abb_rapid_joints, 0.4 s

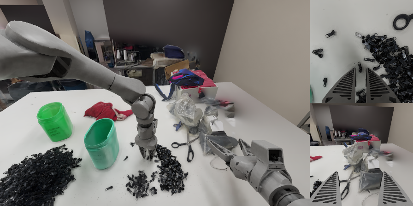R joints -142 5 8 -166 4 -25 8, 229 -255 213, 93 1 -36, 1 -100 -1, 119. L joints -33 22 132 -97 -158 34 42, 287 66 24, 0 0 -100, -38 -92 0, 29. Base. Camera -105 27 628, 83 0 -55, 0 -100 -1
T_ROB_R: MoveAbsJ [-142.0,4.8,8.3,-165.9,4.4,-25.0,7.7], vmax, fine, tool0;
T_ROB_R: g_MoveTo 119.0;
T_ROB_L: MoveAbsJ [-33.1,22.0,132.3,-97.2,-158.0,34.1,42.0], vmax, fine, tool0;
T_ROB_L: g_MoveTo 29.4;
Set_base [0.0,0.0,0.0];

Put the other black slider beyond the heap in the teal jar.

T_ROB_R: g_MoveTo 118.9;
T_ROB_L: MoveAbsJ [-32.3,21.8,132.5,-96.8,-157.6,33.5,41.7], vmax, fine, tool0;
T_ROB_L: g_MoveTo 5.3;
Set_base [-0.1,0.1,0.0];
